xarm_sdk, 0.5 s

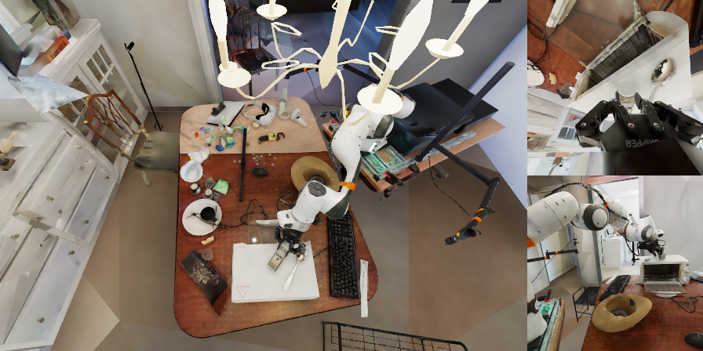R 809 394 237, 44 22 -87, -45 90 0, 40. Camera 991 578 1195, -24 -49 -84, -90 43 0
arm.set_servo_cartesian([809.5, 394.3, 237.2, -179.9, 29.0, -153.5])
arm.set_gripper_position(381)

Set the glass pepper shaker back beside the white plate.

arm.set_servo_cartesian([812.7, 379.3, 255.5, -179.4, 30.5, -154.6])
arm.set_gripper_position(0)
